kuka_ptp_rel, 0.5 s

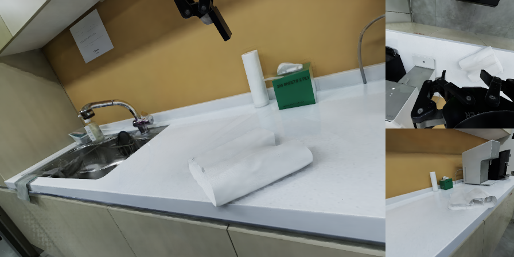R joints -5 -33 -9 -146 -10 131 -19, 432 -126 298, 27 -13 -95, -15 97 -17, 83. Camera 159 -190 291, 75 59 -31, 49 -80 -35

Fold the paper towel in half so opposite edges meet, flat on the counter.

PTP_REL {A1 0.73, A2 8.12, A3 5.40, A4 4.16, A5 0.73, A6 0.92, A7 12.48}
GRIP(49.6)
